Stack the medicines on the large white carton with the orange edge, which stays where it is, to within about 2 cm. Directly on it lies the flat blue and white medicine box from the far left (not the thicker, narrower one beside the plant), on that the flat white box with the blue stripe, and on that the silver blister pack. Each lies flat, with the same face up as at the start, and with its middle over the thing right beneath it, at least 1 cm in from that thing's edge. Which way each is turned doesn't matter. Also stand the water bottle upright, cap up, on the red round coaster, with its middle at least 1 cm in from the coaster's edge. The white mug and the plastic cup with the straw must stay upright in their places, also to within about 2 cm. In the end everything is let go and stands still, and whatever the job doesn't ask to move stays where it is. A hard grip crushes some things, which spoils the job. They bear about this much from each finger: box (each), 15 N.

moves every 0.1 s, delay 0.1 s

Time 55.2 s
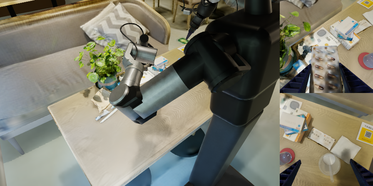C543 R576650536466592521553500585103e652598495 L502661476503567574600501495059e491618361

L511506520500503500500
L515509526500504500500
L520510531501505500500
L511507520
L512507520500502500500
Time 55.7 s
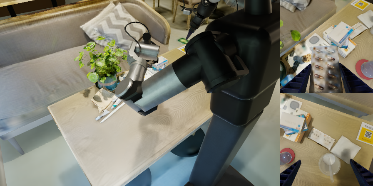C543 R576650536466592521553500585103e652598495 L509665488509566574599500488059e495622373

L515509526499502500500
Re503496500 L520509531500503500500
Re503496500 L511506520
L512507520500502500500
L515509526500503500500
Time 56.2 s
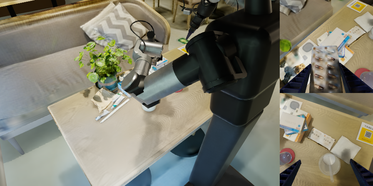C543 R576650536466592521553500585103e653597495 L516669499511566574599501485059e499624384

L520509531500504500500e520502531
L511507519e515502520
L511506519499501500500
L513508526500502500500
L519508529500503500500
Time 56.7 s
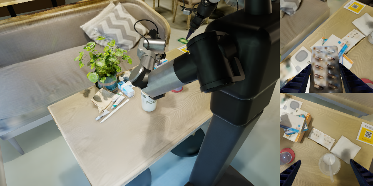C543 R576650536466592521553500585103e653597495 L524673511515566573598501480059e506624395

L510509519
L507511513500501500500
L505514509
L505515507
L504511506499501500500
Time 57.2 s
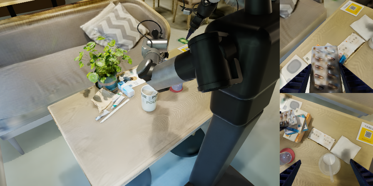C543 R576650536466592521553500585103e653597495 L529678520517566573597501477059e513622404

L504509505e501493508
L502507505
L501506503
L501505503
L503505503
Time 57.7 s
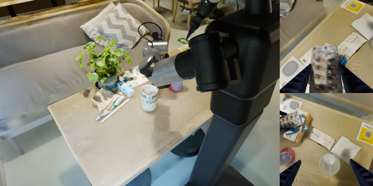C543 R576650536466592521553500585103e653597495 L530682522517567572597500477059e515621408

L502505504
L502504503e499494505
L501501502e497494503
hold
hold
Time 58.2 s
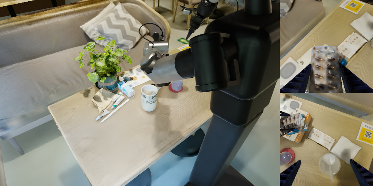C543 R576650536466592521553500585103e653597495 L531684523518567572597500476059e515619410

hold
hold
L500500500500501500514
L500500500500501500510
L499500500500500500505
hold
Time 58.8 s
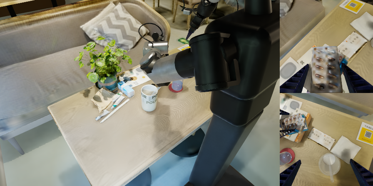C543 R576650536466592521553500585103e653597495 L531684523518567572597500476070e515619410

hold
hold
L501495500
L501489500
L500474497500500500507
L499461495501500500507
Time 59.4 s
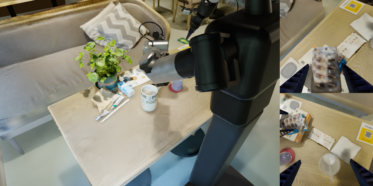C543 R576650536466592521553500585103e653597495 L531681522518567572597500476071e513618409

L499452494
L499450492
L500468496
L501488500
hold
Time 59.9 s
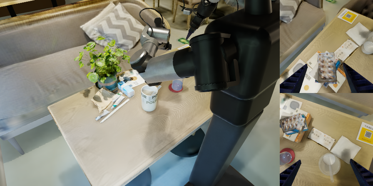C543 R576650536466592521553500585103e653597495 L530663520518566573597501476076e505615405

hold
hold
hold
hold
hold
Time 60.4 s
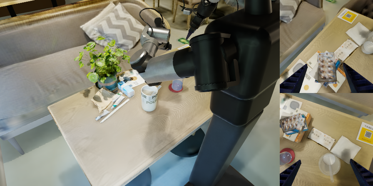C543 R576650536466592521553500585103e653597495 L530663520518566573597501476076e505615405

hold
hold
hold
hold
hold
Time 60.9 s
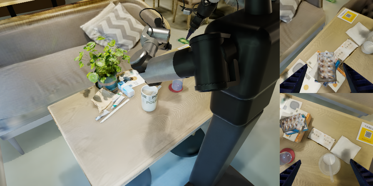C543 R576650536466592521553500585103e653597495 L530663519518566573597501476076e505615405

hold
hold
hold
hold
hold
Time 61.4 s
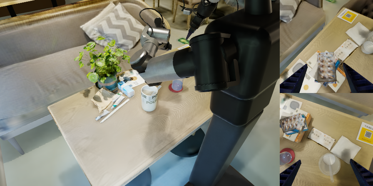C543 R576650536466592521553500585103e653597495 L530663519518566573597501476076e505615405

done
